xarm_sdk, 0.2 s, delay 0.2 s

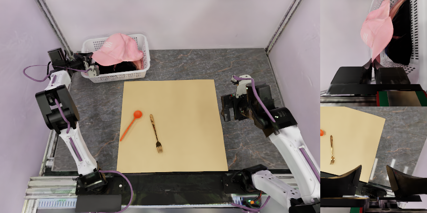R 251 -234 211, 67 18 -72, 27 -96 0, 82. L 593 387 160, 69 -66 -29, -39 0 -92, 3. Camera -140 38 963, 48 2 -88, -1 -100 -2
right.set_servo_cartesian([251.4, -234.1, 210.8, 179.7, -43.8, 15.9])
right.set_gripper_position(843)
left.set_servo_cartesian([593.3, 386.7, 159.9, -107.7, -14.8, -129.2])
left.set_gripper_position(35)

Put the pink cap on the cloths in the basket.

right.set_servo_cartesian([251.4, -234.1, 210.9, 179.7, -43.9, 15.9])
right.set_gripper_position(846)
left.set_servo_cartesian([591.3, 387.8, 146.8, -108.6, -15.5, -128.4])
left.set_gripper_position(0)
